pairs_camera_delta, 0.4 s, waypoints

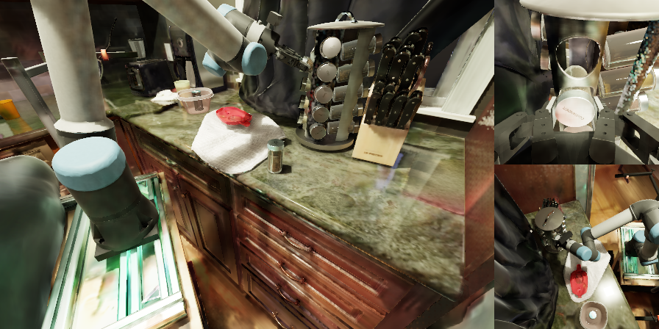R 179 -312 627, 88 48 5, -26 56 -79, 41. Camera 349, -4 -82 -57

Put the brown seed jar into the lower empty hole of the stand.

position x=+5 y=+3 z=+0 rotation rx=-0.2 ry=-0.1 rz=+0.1 grip=-40
